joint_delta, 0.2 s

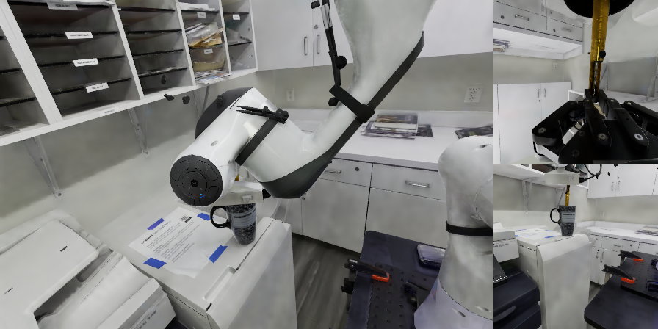R joints 22 -10 -3 -143 -84 106 130, 516 -71 281, 43 -86 -28, 89 45 0, 18. Camera 174 403 518, 48 -75 -45, -87 -48 -12

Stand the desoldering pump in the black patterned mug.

R504562516486475475587482
